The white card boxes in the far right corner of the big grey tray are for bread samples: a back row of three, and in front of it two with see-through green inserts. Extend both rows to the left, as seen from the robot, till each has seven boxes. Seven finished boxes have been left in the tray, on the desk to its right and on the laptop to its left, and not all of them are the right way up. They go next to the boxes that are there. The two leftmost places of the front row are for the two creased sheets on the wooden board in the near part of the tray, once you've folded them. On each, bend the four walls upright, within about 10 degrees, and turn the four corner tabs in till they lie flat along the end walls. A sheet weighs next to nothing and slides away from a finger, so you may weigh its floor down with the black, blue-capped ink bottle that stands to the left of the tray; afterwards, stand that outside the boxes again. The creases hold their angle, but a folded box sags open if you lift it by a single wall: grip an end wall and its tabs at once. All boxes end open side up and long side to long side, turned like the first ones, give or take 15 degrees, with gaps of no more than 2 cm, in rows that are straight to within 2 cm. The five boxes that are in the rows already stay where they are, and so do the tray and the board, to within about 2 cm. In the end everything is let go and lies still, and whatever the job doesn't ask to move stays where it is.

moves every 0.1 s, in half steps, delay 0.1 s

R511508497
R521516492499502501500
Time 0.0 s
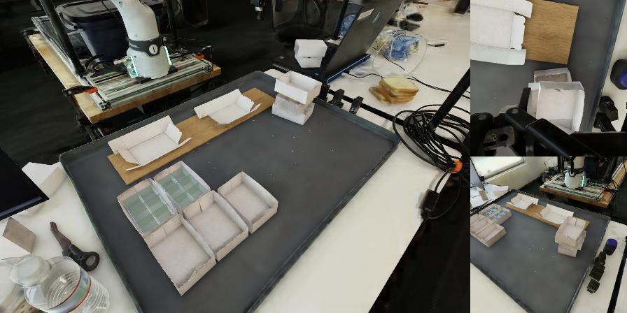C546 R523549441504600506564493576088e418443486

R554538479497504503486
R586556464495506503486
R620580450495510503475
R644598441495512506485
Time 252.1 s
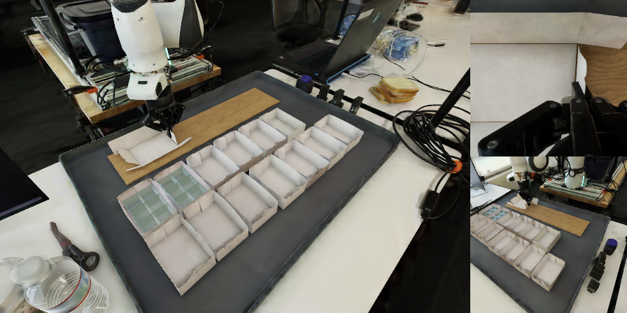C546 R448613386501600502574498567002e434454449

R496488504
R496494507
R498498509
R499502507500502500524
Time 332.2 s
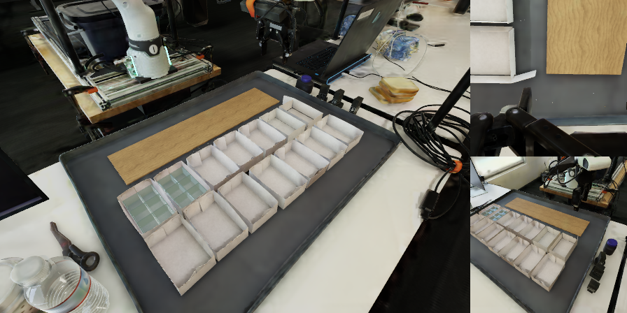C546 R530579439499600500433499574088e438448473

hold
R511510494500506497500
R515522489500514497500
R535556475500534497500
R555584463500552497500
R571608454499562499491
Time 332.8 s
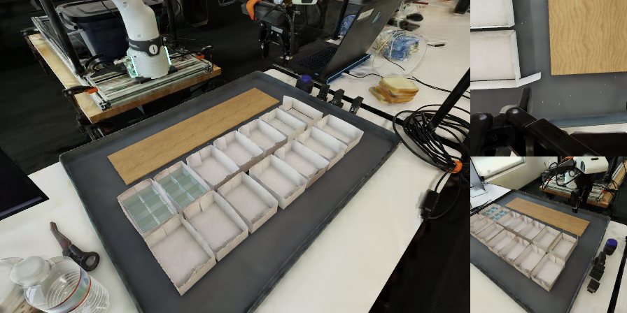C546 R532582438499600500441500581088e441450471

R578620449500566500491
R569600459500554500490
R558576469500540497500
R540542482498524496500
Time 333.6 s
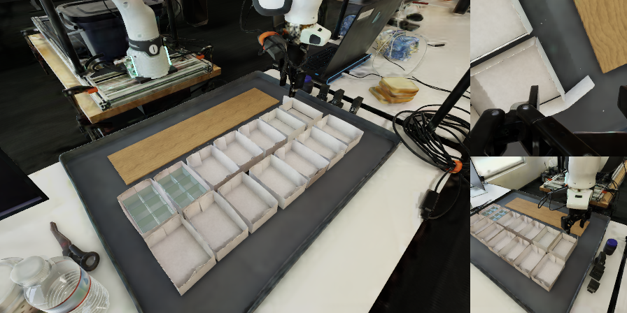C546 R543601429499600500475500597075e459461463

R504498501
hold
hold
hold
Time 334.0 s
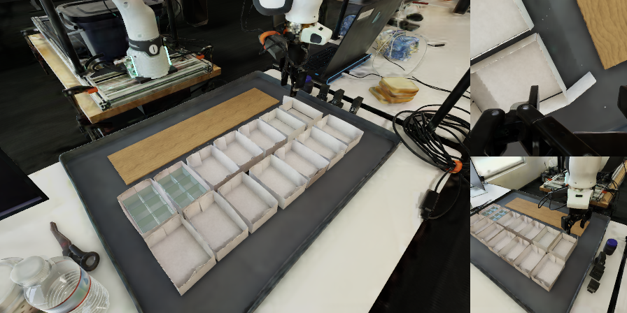C546 R544601429500600500475500597075e459461463

hold
R496500502
R496500502
R496500502
R496500502
R497498503
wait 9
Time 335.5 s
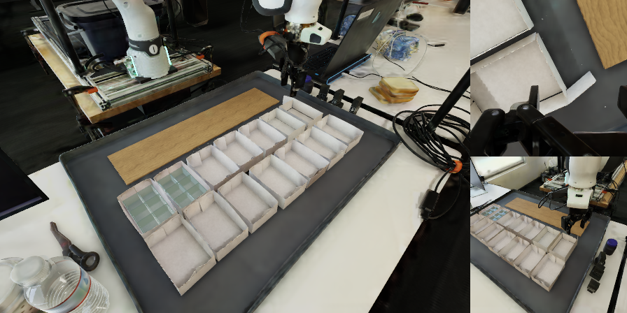C546 R544601429500600500476500597075e459461463

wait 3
R500516500
R500530500
R500554500
R504576498
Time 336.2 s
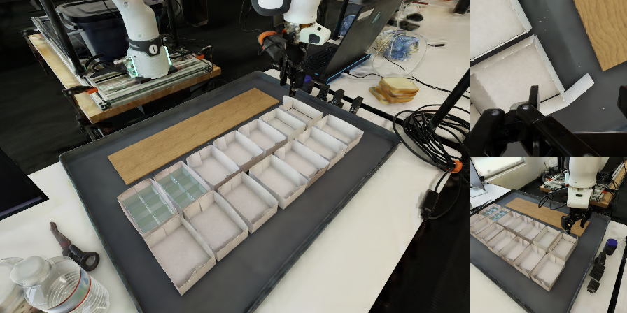C546 R543602430500600500476500597075e459461463

R505586497
R510586495
R511570494
R514552494
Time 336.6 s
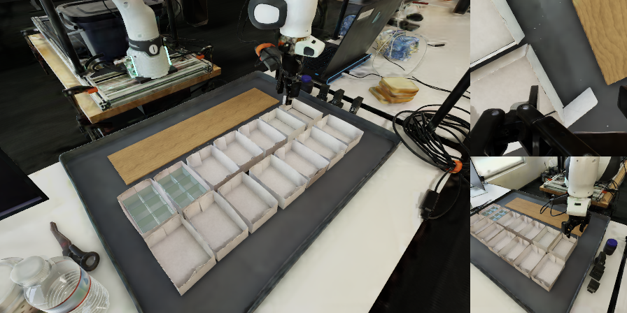C546 R542611431500600500476500597075e463464462

R516532491
R519520490
R519514490
R519514490
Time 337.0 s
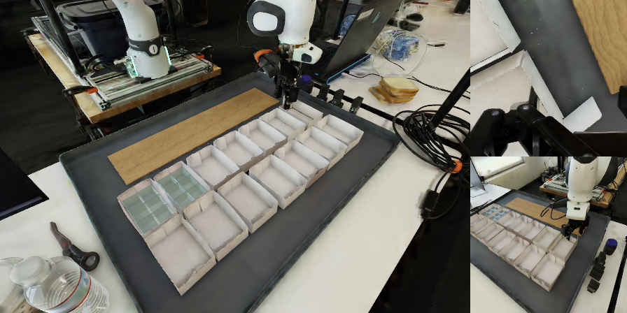C546 R542614431500600500476500597075e465467461

R516516491
R512516492
R510514495
R505508497
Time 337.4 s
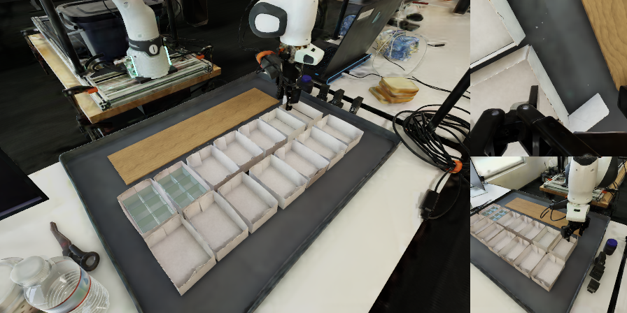C546 R543616430500600500476500597075e466468460

R504502498
hold
R497496500
R496496502
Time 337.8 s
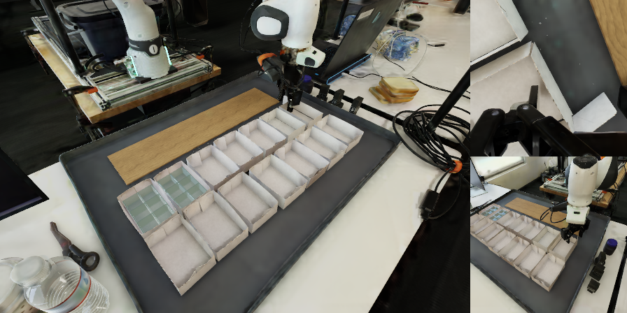C546 R544617430500600500476500597075e467469460

R496496502
R496496502
R496496502
R496496502
R496496502
R496496502
R496496502
R496496502
R496496502
R496496502
R496496502
R496498502
R496498502
hold
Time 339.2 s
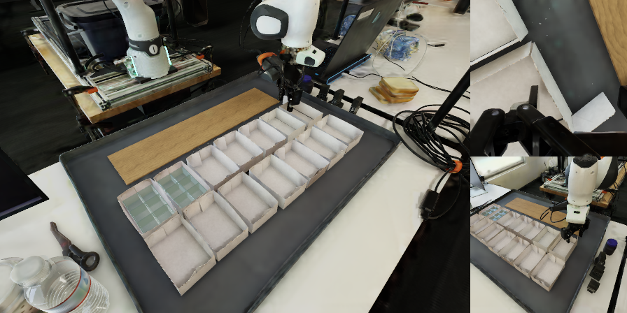C546 R544616430500600500475500597075e467469460

hold
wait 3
R501496499
R501492499
R500490497501490501483
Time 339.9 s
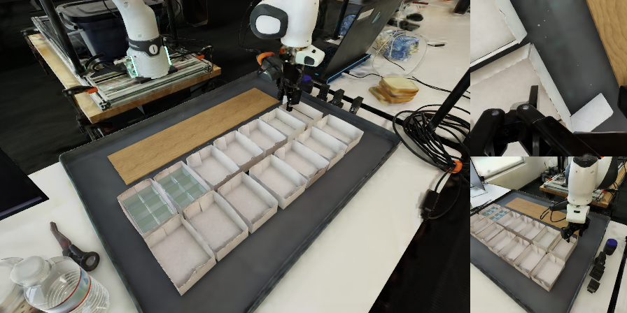C546 R544616430500600500475500597075e467468460

R498488493501480501483
R496490486501462501469
R496492480501446501479
R497494476500438503465
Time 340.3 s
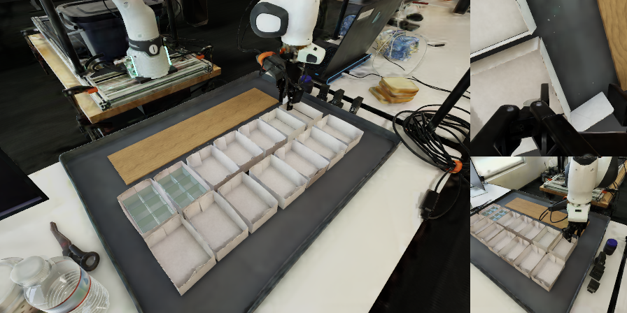C546 R544615429501600499463501593054e466468460

R501496474500436503473
R505498480500450503466
R511498485503466503476
R511500491503480503481
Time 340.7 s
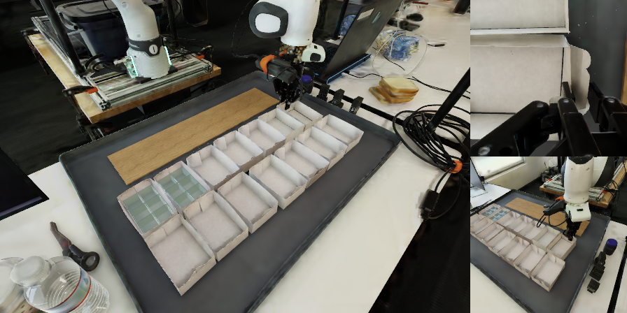C546 R543614426501600499439502579014e465468458

R505504497502488504491
R506508500502494504495
R505506497
R505506497
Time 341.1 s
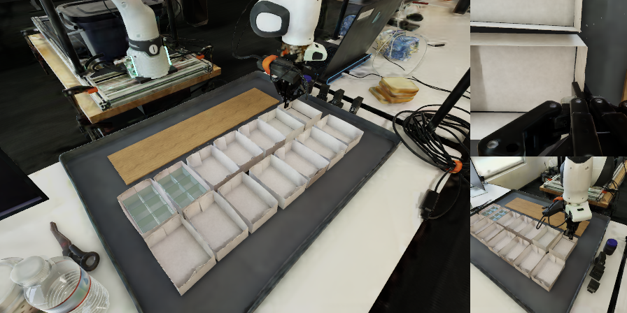C546 R544613426501600500434501575002e464468457

R507508495
R508508494
R507508495
R505508497
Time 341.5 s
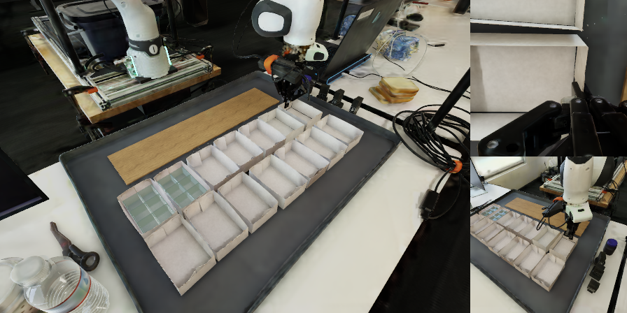C546 R544613426499600500433499574002e464468456

R504506498
R504506498
R504506498
R504506498
R503506500499502499524
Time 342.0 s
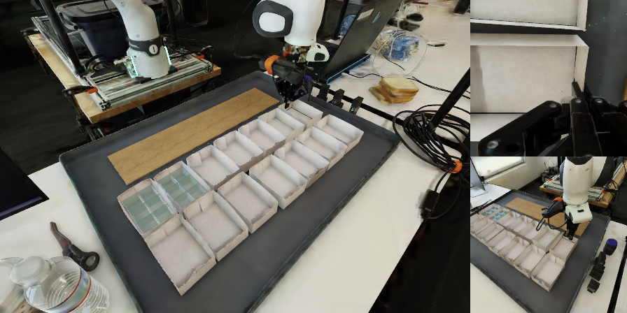C546 R544613425499600500433499574002e464468456

R503506500499502499524
R503506500499502499521
R503502500500502497511
R503496500
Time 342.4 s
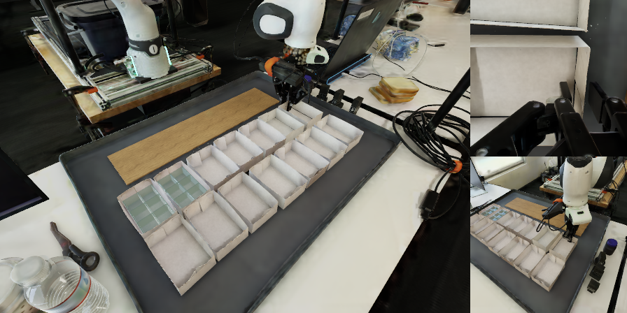C546 R544615425498600501434498575025e465469455

R501492499
R500492500
R497492500
R496494502
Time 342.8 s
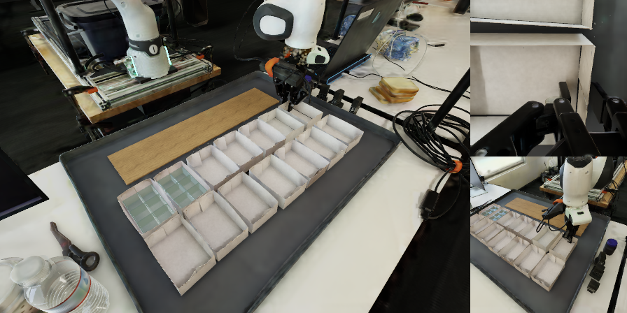C546 R545615425500600500434500575026e465469455

R496494502
R495494503
R495494503
R495480503
R495468503
R493436505
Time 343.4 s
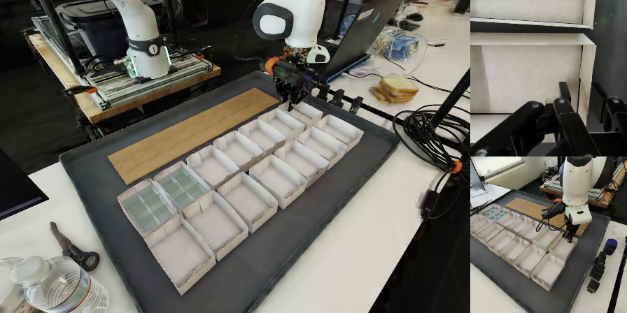C546 R545614425500600500434500575026e464469455

R492410506
R485408511
R480414517
R461422532503498505515
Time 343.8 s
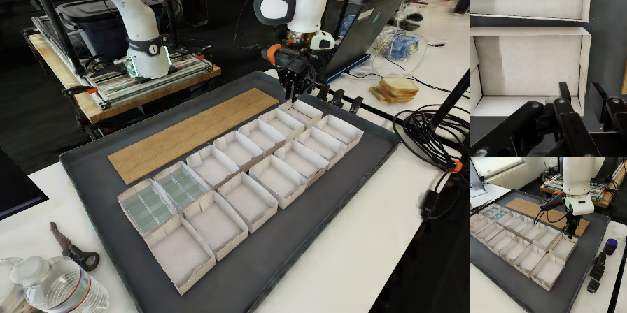C546 R546603424502600499435502576026e460464458

R444428547503498505515
R424416566503498505534
R409400580503498505524
R413402576502498504540
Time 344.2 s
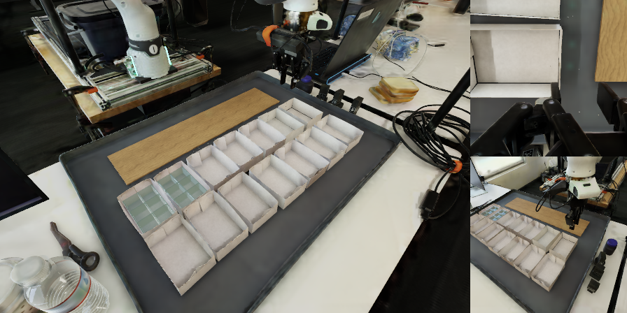C546 R541592429502600499434502575045e452456463

R420410565502500504539
R440438546502500504529
R461466529502500504519
R477486517503500503510
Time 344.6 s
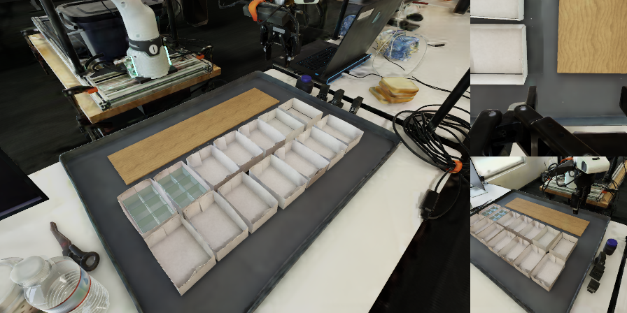C546 R532580437501600499434502575083e439449472

R486498512
R493500510
R496498507
R497496506
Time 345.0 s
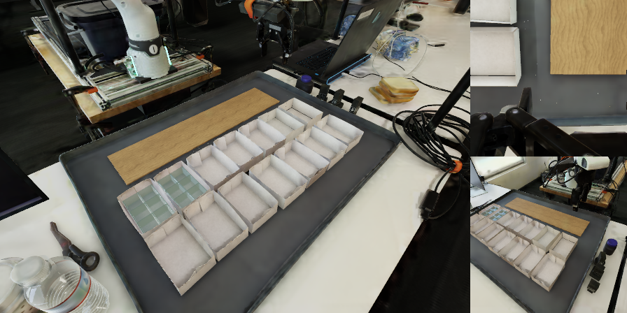C546 R530580438501600499434501575088e437448473

R499496504
R500496503
R503496500
R503496500
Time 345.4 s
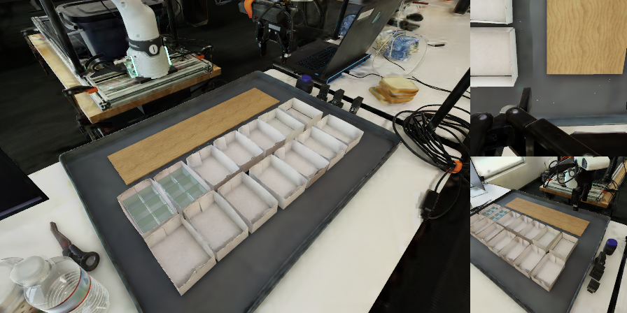C546 R529580439500600500434500575088e437448473

R504498498
R504498498
hold
hold
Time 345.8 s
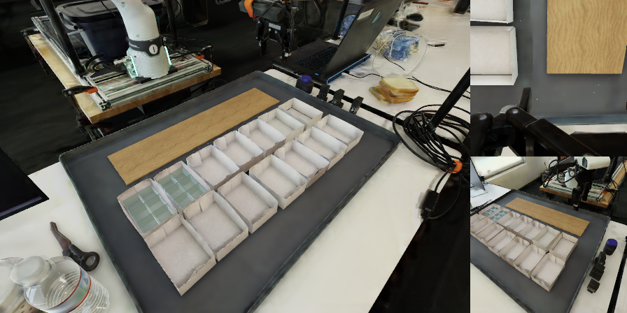C546 R530579439500600500434500575088e437447473

hold
hold
hold
hold
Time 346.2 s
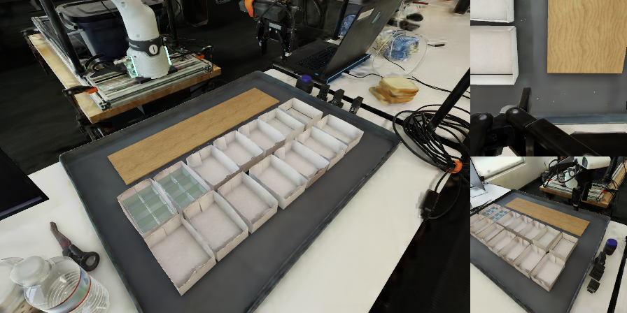C546 R530579439500600500434500575088e437447473

hold
hold
hold
hold
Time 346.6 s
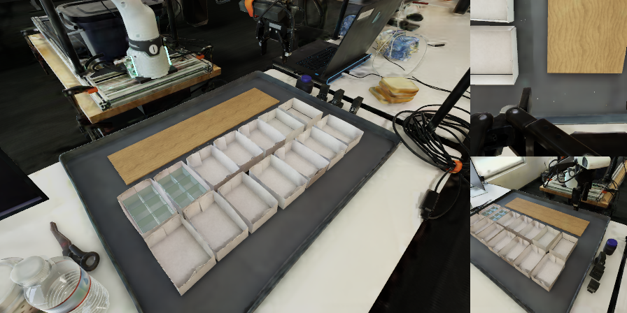C546 R530579439500600500434500575088e437447473

hold
hold
hold
hold
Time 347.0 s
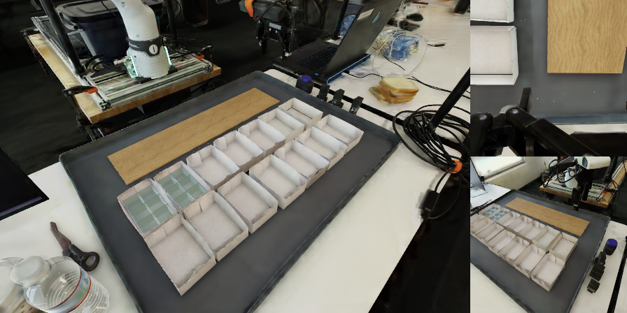C546 R530579439500600500434500575088e437447473

done
